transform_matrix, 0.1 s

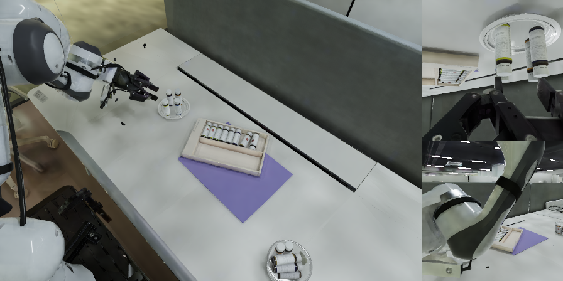R 578 375 106, 61 -53 -59, 68 74 3, 41. Camera 171 -336 833, 43 43 -79, 71 -71 0
matrix: -0.418 0.675 0.608 0.578 0.415 0.737 -0.533 0.375 -0.808 0.029 -0.589 0.106; gripper: 0.041

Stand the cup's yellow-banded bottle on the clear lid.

matrix: -0.440 0.687 0.578 0.562 0.410 0.727 -0.551 0.374 -0.799 -0.005 -0.601 0.154
